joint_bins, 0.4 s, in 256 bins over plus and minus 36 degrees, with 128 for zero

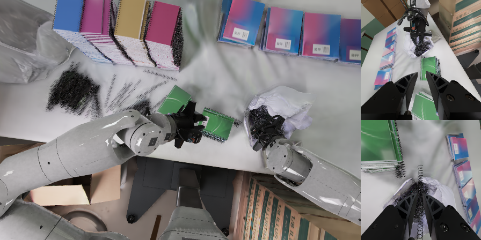R joints 43 -43 -74 -128 81 31 -18, 395 -218 126, 47 5 -88, 82 -38 42, 12. L joints 155 31 -151 -124 -50 20 -31, 361 19 253, 19 -64 -74, -91 16 -37, 30. Camera 333 83 931, 4 1 -100, 14 -99 -1

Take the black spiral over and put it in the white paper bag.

108 130 118 146 109 110 130 0 128 128 128 128 128 128 128 87
